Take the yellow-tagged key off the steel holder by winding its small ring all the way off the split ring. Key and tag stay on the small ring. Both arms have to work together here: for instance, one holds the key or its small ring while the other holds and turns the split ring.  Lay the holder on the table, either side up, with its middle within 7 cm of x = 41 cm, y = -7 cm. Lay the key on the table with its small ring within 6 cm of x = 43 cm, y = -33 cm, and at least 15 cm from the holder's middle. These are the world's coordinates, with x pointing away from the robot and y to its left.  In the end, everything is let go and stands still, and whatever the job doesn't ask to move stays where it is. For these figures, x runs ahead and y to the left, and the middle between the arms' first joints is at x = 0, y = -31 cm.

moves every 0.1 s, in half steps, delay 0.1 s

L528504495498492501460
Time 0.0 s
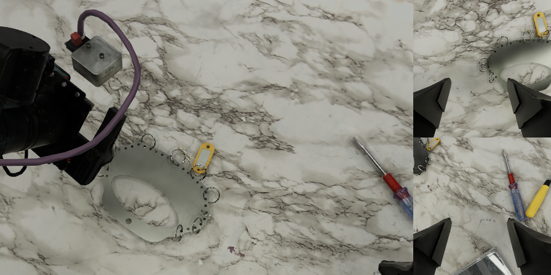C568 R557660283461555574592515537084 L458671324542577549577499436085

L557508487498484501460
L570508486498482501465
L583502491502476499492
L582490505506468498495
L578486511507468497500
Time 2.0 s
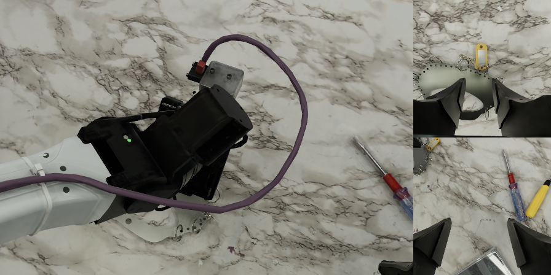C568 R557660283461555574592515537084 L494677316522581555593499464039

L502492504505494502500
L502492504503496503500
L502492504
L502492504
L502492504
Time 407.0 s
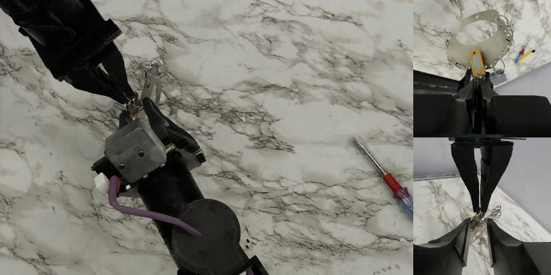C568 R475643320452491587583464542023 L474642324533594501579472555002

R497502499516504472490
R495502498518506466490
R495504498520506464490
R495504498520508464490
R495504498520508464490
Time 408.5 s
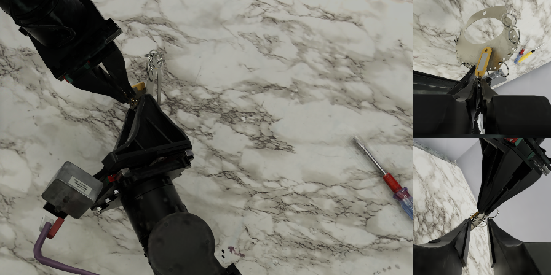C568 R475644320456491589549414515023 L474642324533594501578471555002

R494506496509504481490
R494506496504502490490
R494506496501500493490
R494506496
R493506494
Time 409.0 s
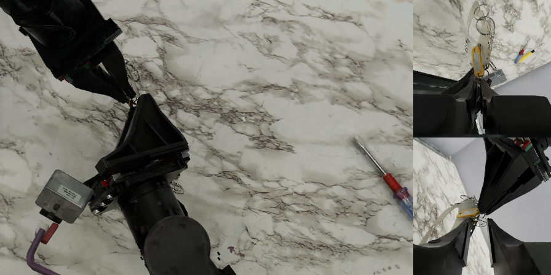C568 R475644320456491589544411512023 L474642324533594501578471555002

R493506494
R494506496
R494506496
R495506498
R495506498
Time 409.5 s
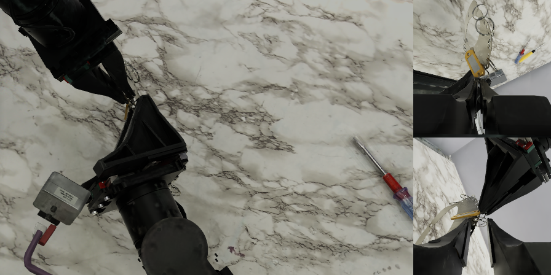C568 R475644320457491590543411512023 L474642324533594501579472555002

R497504499
hold
hold
hold
hold
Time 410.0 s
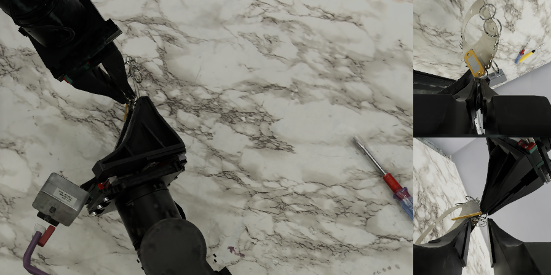C568 R475644320456491590543411512023 L474642324533594501579472555002

hold
hold
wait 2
R499502498500496500490
R499504498500492500490
R497504499501488502490
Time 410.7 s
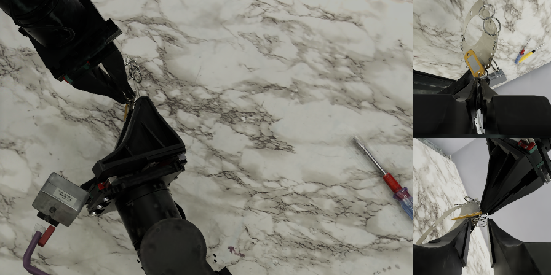C568 R474644320455491589543411513023 L474642324533594501579472555002

R496504495501484502490
R496506495501484502490
R497506493501482502490
R496504491501482502490
R494502490501482502490
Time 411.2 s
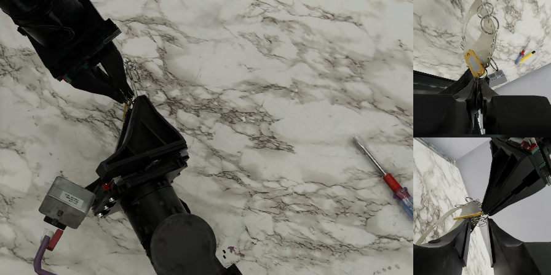C568 R474645320449491586541410515023 L474642324532595501579472555002

R494502490501482502490
R493502488499482503490
R494502490499484503490
R494504490499488503490
R495502489499492503490
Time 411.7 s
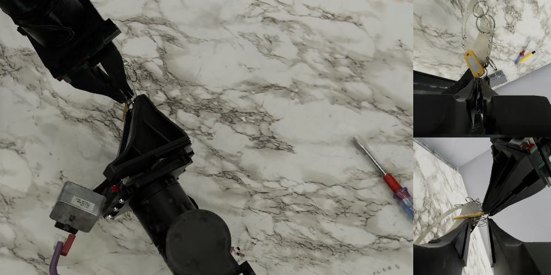C568 R474645320443490582541410517023 L474642324532595502579472555002

R495502489499494503490
R498502490499494503490
R499502492
R500504494
R498504496
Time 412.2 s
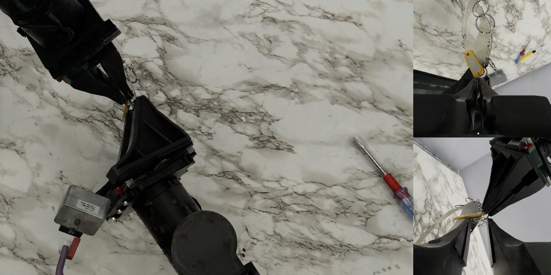C568 R474645320442488580542411517023 L474642323533595500579473556002

R498504496 L503500503
R499504498 L502500504
R499504498 L502500504
L502500504
L502500504
R499504498 L502500504
L502500504
L502500504
L502500504
L502500504
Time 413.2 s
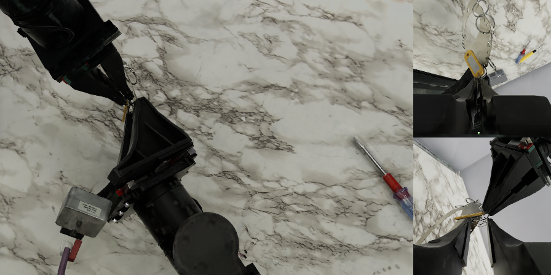C568 R474645319442489580542411518023 L474642323533595500579473555002

L502500504
L502500504
L502500504
R498502501494500507490 L502500504
R498500501489498515490 L502498504
R498500501485496521490 L502498504
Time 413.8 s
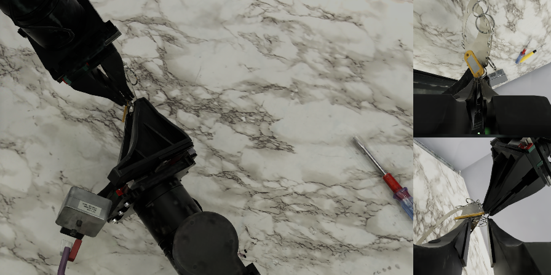C568 R474645319442489580543412520023 L474642323533595500579473555002

R498500501483496527490 L502498504
R498500501484494528490 L502498504
R498500501484494528490
R498500501484494528490
R498500501483494531490
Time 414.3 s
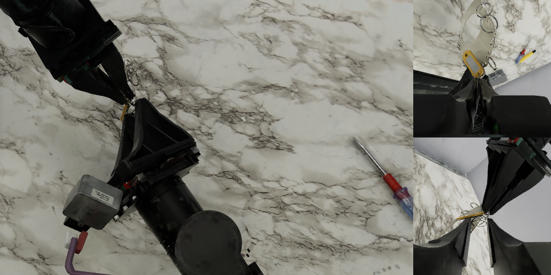C568 R474645319442488580555422529023 L474642324533594501579472555002

R498500501488494522514
R500502500491496515500
R501502502497496508496
R504494505500500506487 L498500494
R502494504502500504490 L498500494
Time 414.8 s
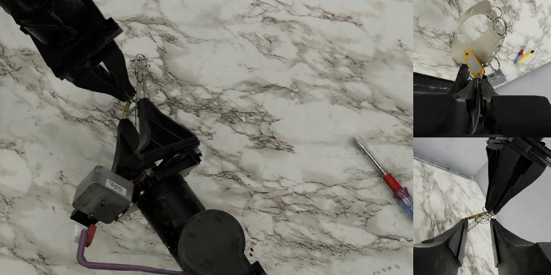C568 R474645319442487580562429534023 L474642325534594502579471555002

L498500494
L498500494
L498500494
L498500494
L498500494
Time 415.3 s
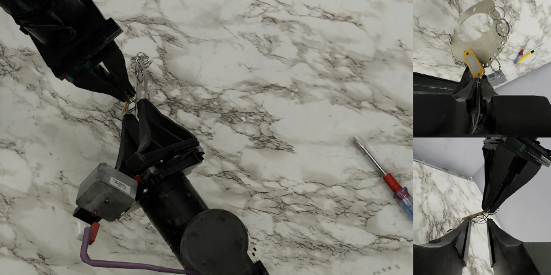C568 R474645319441487580562429534023 L474642324533594502579471555002

L498500494
L498500494
L498500496
R498500501500500500506 L498500496
R498500501500500500506 L498500496
R499500503500500500505
hold
R502500504
hold
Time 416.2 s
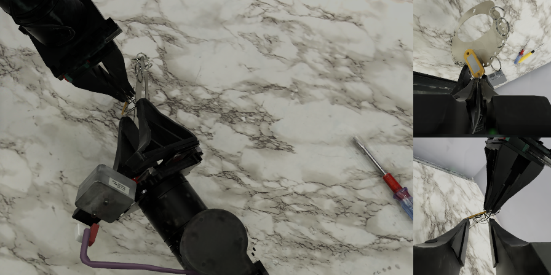C568 R474645319441487579562429535028 L474642324533594502579471555002

R502498504
R502498504
R502498504
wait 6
R505498502495500513506
R505496502487496525506
R508494503480494536505
R510492504476494542500
R510490502475492545500
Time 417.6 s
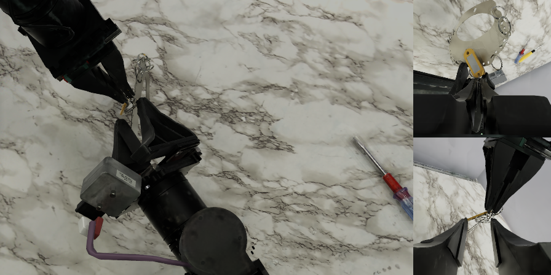C568 R473646319441487579570443543034 L474642324533594501578472555002

R510490502474490546500
R510488502474490548500
R510486502474490548500
R510484502475490549500
R510484502477490549500
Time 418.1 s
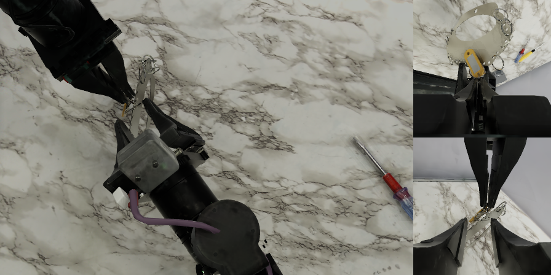C568 R474646320441486579579468553034 L474642324534594501579472555002

R510482502478490550500
R510482504480490550500
R510480504480490550500
R512478504480488550500
R510478502480488550500
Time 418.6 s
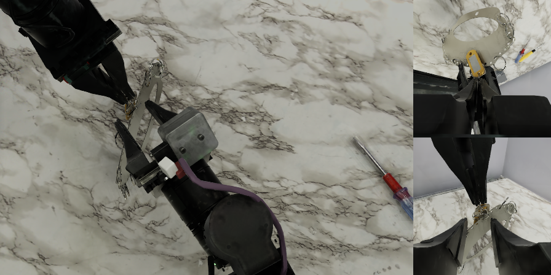C568 R475648321441484579580503560034 L474642324533594501579472555002

R510476502480488550500
R508476503481488547500
R508476503481488547500
R508476503481488547500
R510478502479488548500
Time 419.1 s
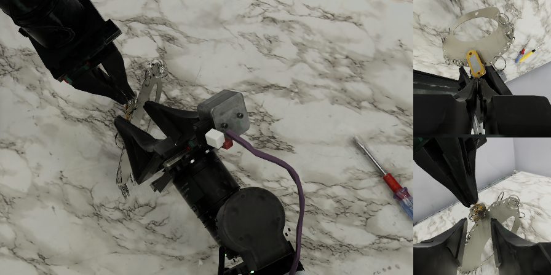C568 R475647321441482578572531562034 L474642324533594501579472555002

R510478502479488548500
R510478502479488548500
R508478503481488549500
R508478503481488547500
R509478501489492535500
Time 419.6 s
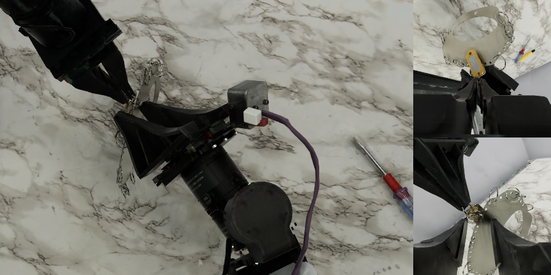C568 R475648322441479578555561558034 L474642324533594501579472555002

R510476498497494523500
R513474499504498514500
R511476500508500508500
R511478500509500505500
R511480500508500503500
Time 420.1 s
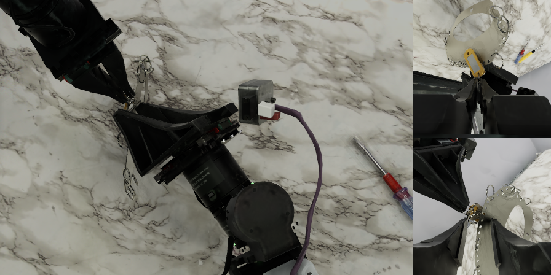C568 R475647322441478578549566556034 L474642324533594501579472555002

R511482500507500501500
R509488501
R504492498
R499496498
hold
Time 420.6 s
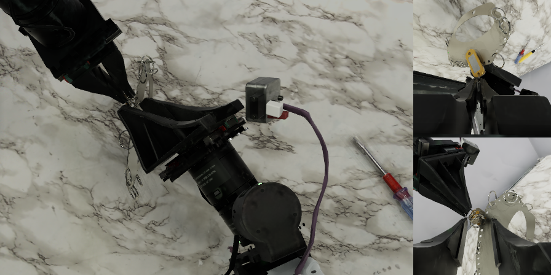C568 R476645323441475577549565558034 L474642324533594501579472555002

hold
hold
hold
hold
hold
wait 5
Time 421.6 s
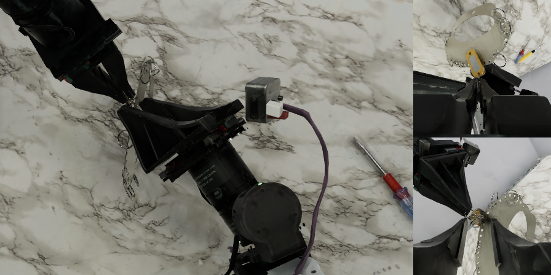C568 R476645323441475577549565558034 L474642324533594501579472555002

hold
hold
hold
hold
hold
